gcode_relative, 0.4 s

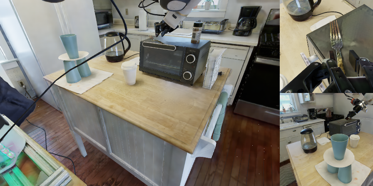R 783 -193 252, 41 65 -64, 82 -57 -6, 31. Camera 11 -564 405, 70 47 -53, 54 -84 -3

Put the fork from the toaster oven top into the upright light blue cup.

G91 G1 X1.9 Y0.4 Z-11.7 A0.2 B0.1 C1.4 S31.7
